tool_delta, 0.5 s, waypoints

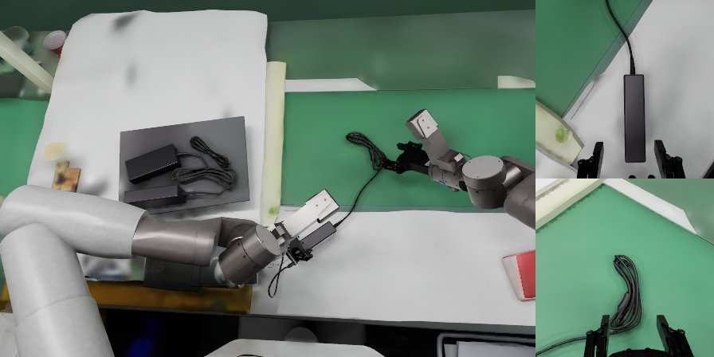R 248 789 356, -42 71 57, 80 0 60, 56. L -2 754 132, 33 92 21, 56 0 -83, 61. Camera 832, -9 93 35, 100 10 0

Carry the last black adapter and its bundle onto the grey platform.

R500500500500500500501 L493508500499498501499
